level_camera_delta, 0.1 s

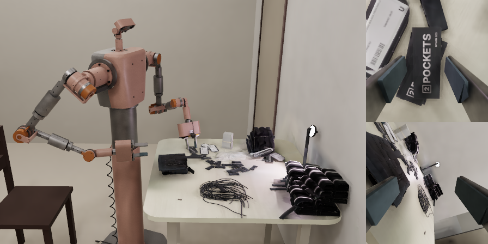R -205 775 1686, 98 0 18, 7 -92 -39, 70. L 57 890 1978, 15 94 -31, -90 0 -45, 48. Camera 917, 0 34 94, 100 0 0

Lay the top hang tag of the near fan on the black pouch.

R500500500500500500501 L500501499500500500501
